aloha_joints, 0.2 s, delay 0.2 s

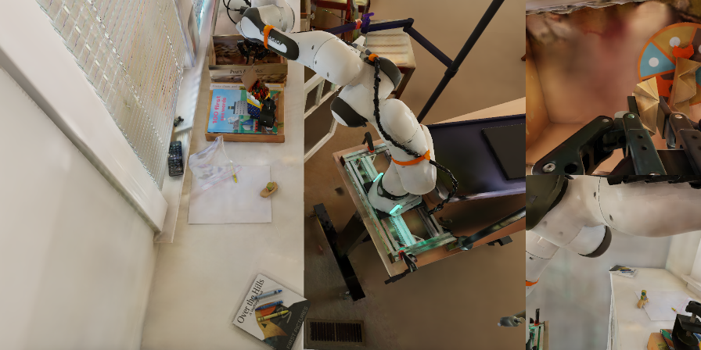R joints -24 36 -51 -76 39 106 -145, 403 -618 73, 20 -7 -98, -91 36 -21, 21. Camera 657 392 1080, -13 -44 -89, -96 29 0
[-0.418, 0.630, -0.886, -1.335, 0.684, 1.855, -2.538, 0.23]

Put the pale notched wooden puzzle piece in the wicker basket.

[-0.447, 0.640, -0.846, -1.369, 0.715, 1.932, -2.588, 0.00]
